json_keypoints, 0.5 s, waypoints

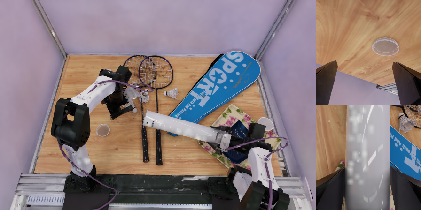R 196 -222 103, 44 84 -32, 83 -25 50, 64. L 319 241 102, 9 15 -98, -85 -50 -16, 86. Camera -162 14 982, 50 0 -86, 1 -100 1
{"right": {"points": [143.1, -322.4, 141.5, 160.7, -211.3, 82.2, 230.8, -231.9, 124.0]}, "left": {"points": [308.4, 222.6, 220.0, 274.3, 213.8, 93.6, 364.7, 267.4, 110.2]}}

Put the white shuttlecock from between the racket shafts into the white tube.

{"right": {"points": [143.2, -322.4, 141.5, 169.3, -213.9, 87.4, 222.0, -229.3, 118.8]}, "left": {"points": [353.3, 183.8, 254.4, 360.9, 141.2, 131.4, 419.3, 222.7, 148.9]}}
